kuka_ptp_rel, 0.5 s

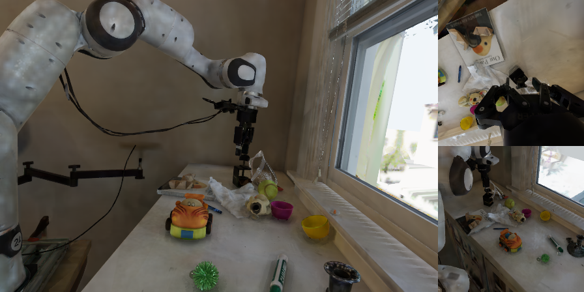R joints 27 28 -4 -79 2 105 63, 630 285 121, -5 0 -100, 63 77 -3, 65. Camera 329 -562 266, 24 96 -14, 97 -23 8

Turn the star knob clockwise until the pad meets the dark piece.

PTP_REL {A1 -5.80, A2 0.19, A3 7.52, A4 0.14, A5 -2.97, A6 0.22, A7 -50.74}
